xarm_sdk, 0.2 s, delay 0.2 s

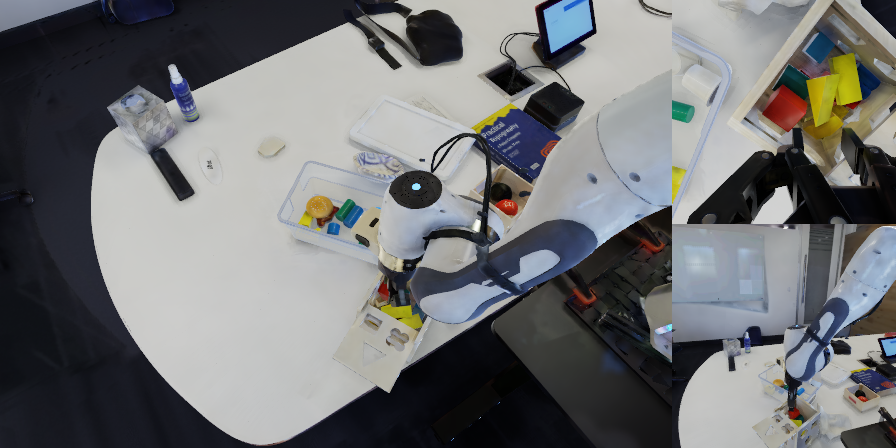R 360 410 157, 0 0 -100, -90 45 0, 39. Camera 122 690 968, 45 -28 -85, -55 -84 -1
arm.set_servo_cartesian([360.0, 410.2, 156.7, -179.7, -0.2, -116.4])
arm.set_gripper_position(374)

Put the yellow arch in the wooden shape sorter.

arm.set_servo_cartesian([409.6, 406.8, 174.4, -178.4, 1.1, -102.3])
arm.set_gripper_position(310)
